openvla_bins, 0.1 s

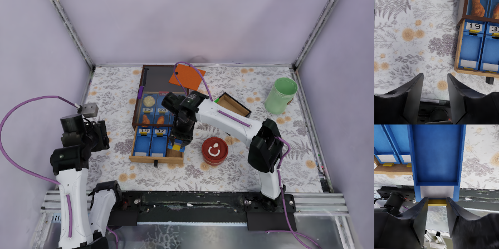R -36 73 884, -20 44 88, 96 26 8, 30. L -316 55 834, -3 -27 96, 100 -9 1, 38. Camera 966, -2 -49 -87

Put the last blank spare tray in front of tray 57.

126 130 130 126 127 125 0 128 128 128 128 128 128 112
